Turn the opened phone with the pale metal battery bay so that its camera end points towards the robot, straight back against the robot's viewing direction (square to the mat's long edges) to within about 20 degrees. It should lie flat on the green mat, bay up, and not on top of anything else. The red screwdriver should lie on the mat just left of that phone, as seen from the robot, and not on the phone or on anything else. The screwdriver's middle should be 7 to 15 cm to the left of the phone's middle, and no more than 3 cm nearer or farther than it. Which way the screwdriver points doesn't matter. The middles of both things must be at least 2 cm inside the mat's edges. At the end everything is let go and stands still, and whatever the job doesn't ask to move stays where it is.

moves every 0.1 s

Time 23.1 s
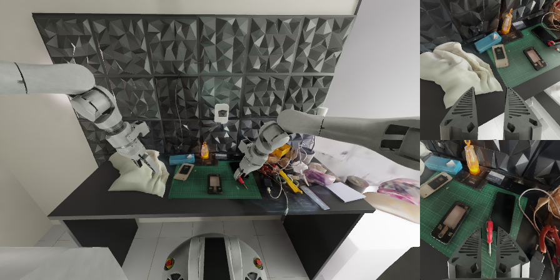C527 R539633397482590539590500543044e607545307 L430605379514594531590500457089e388492287 E500527

R500503499 L486498497
R500503499 L493499499
R499503499 L497499501
R500503499 L497499501
L498499501
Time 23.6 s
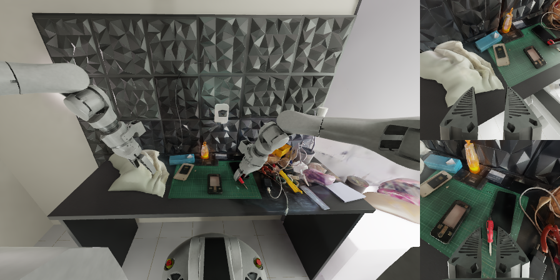C527 R539634396482591538590500543044e607545307 L428605379515594530590499457089e387493285 E500527

hold
hold
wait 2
R500501500500499500495
R500503499500499500495
R500503499500499500490
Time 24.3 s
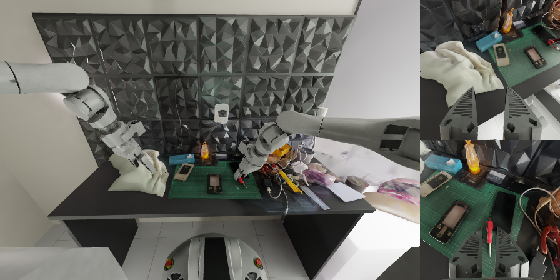C527 R539634397481590538590500544037e607545307 L427605379515594530590500457089e387493285 E500527

R500504498500499500492
R501504498500500500490
R500503498500500500494
R500502498500500500490
R501502499500500500490
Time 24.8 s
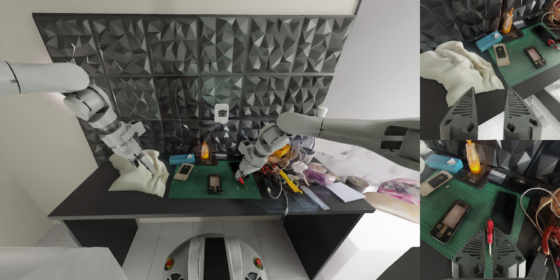C527 R538634397481590539590500544019e607545307 L427605379515594530590500457089e387493285 E500527

R501502499500500500490
R501502499499500500492
R501502499499500500495
R501502498500500500495
R501494498500499500505
